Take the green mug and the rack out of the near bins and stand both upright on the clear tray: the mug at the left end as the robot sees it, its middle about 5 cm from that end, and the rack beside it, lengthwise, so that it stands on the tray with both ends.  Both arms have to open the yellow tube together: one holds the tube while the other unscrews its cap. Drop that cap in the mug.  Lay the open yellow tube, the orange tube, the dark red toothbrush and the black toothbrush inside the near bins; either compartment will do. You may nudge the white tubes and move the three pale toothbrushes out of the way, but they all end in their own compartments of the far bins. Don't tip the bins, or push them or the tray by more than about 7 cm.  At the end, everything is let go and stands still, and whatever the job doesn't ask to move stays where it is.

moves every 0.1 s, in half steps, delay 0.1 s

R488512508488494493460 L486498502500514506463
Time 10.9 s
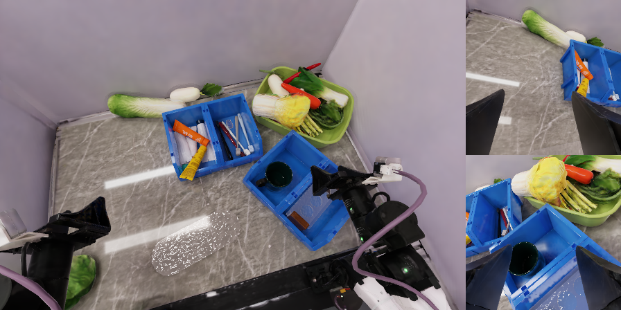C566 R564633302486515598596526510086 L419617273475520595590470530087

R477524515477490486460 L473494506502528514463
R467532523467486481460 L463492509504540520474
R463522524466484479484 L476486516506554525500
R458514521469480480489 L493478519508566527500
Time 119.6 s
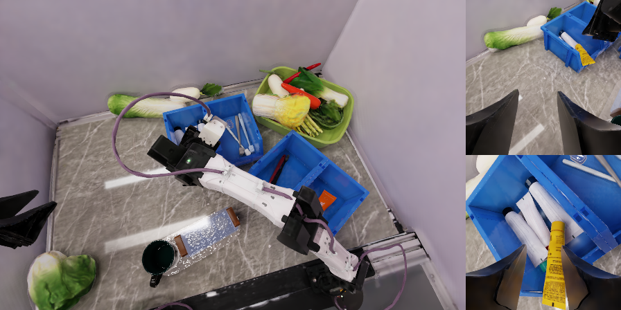C566 R474656329512558581586535462048 L401614277542517589591500458050

R486526490494492495500
R489526491494494495500
R491520492495496497500
R496510495
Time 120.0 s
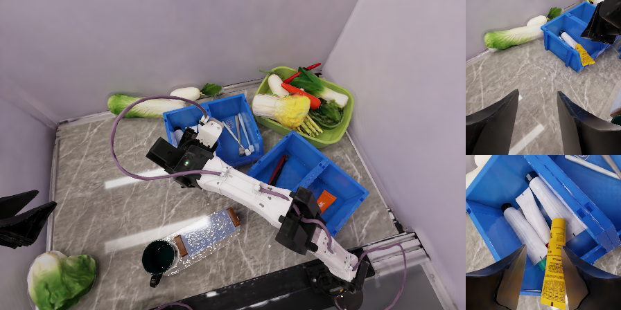C566 R472658328511558581587533464048 L401614277542517589591500458050

hold
hold
R502496501
R502496501
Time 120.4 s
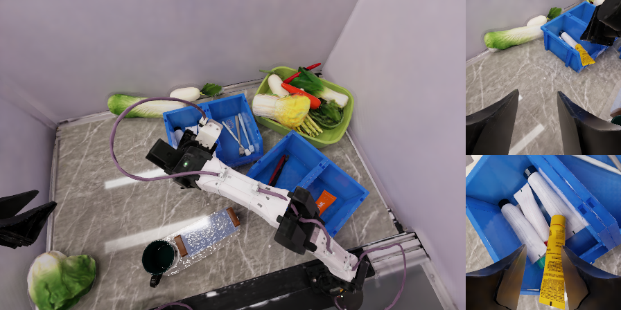C566 R472660327510559580588533465048 L401614277542517589591500458050

R502496501
R502496501
R502496501
R502496501
R502496501
R502496501
R502496501
R502496501
R502496501
R501496502
R501496502
R501496502
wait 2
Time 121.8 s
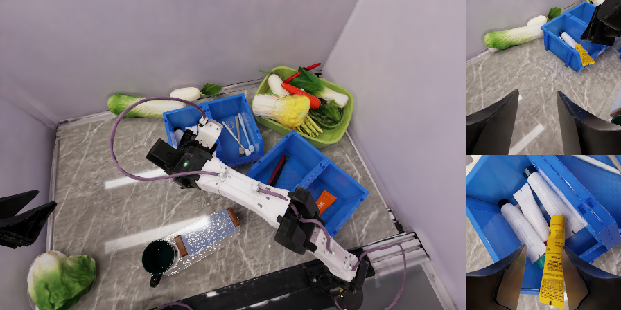C566 R472659327510560580588532465048 L401614277542517589591500458050

R505526511493492498500
R508554520484482495500
R508566520481478491500
R508564525483482491500
R497550526488488493500
R490548514492492494500
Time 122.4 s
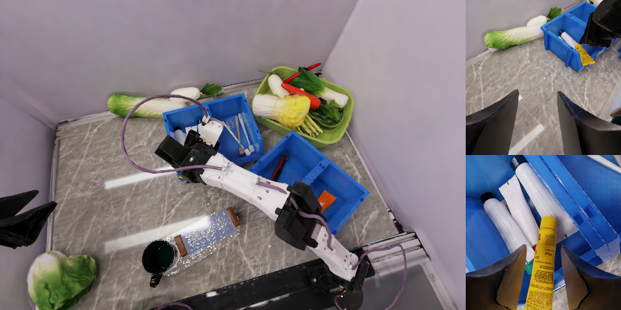C566 R475668330508566575591525468048 L401614277542517589591500458050

R488556510491494492500
R494554506493494490500
R495544506493496492500
R499532504494496494500
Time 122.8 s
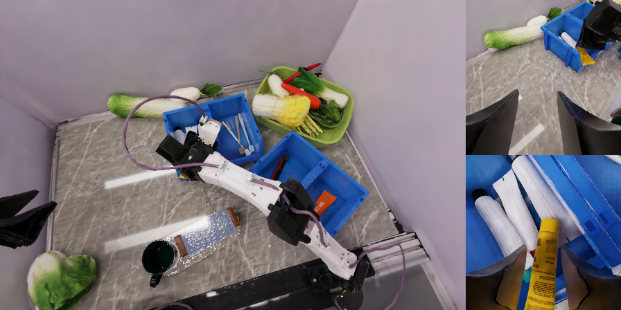C566 R473673331508567573592522469048 L401614277542517589591500458050

R502530506494496494500
R504530505493498492500
R504534507493498492500
R506536506493498492500
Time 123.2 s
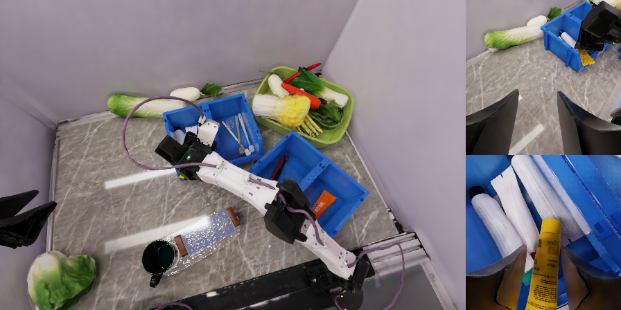C566 R472675331508568573593521469048 L401614277542517589591500458050

R512538505493498492500
R510528505496498493500
R508524506496498493500
R507522504496498495500
